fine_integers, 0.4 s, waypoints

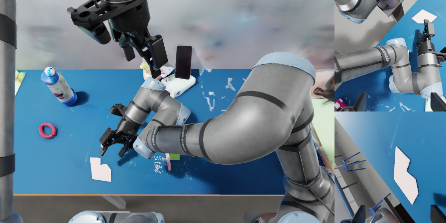R 263 277 73, -63 54 -56, 19 -59 -79, 88. L 327 119 492, -15 -12 -98, 70 69 -19, 88. Camera -19 59 913, 49 1 -87, 1 -100 -1
26309,27678,7253,-21605,-5966,6741,8760,32704,11909,49244,-11791,-27970,2566,8760

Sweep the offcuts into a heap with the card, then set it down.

36666,19328,15780,-23567,-5376,3201,8756,32719,11915,49251,-11775,-27973,2578,8760
